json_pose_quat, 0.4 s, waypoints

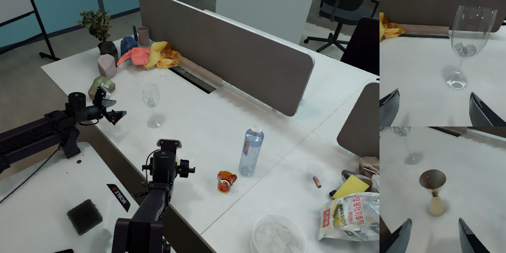R 235 -77 113, 62 61 -49, 70 -72 -1, 58. L 242 300 117, 97 -4 -25, -3 -100 2, 88. Camera -101 -564 838, 47 55 -69, 76 -65 0
{"right": {"position": [0.235, -0.077, 0.113], "rotation": [0.192, -0.801, -0.323, -0.466], "gripper": 0.058}, "left": {"position": [0.242, 0.300, 0.117], "rotation": [0.019, 0.790, -0.005, 0.613], "gripper": 0.088}}

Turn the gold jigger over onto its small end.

{"right": {"position": [0.251, -0.058, 0.102], "rotation": [0.193, -0.800, -0.324, -0.468]}}
